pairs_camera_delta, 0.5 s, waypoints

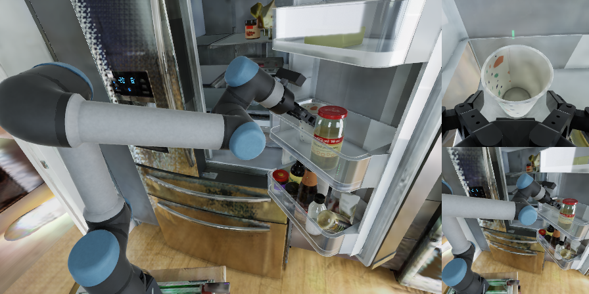R 264 -92 678, 77 32 55, 37 48 -80, 85. Camera 968, -9 -83 -54

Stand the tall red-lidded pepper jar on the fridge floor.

position x=-87 y=-9 z=-79 rotation rx=+5.8 ry=+7.6 rz=-12.4 grip=+1
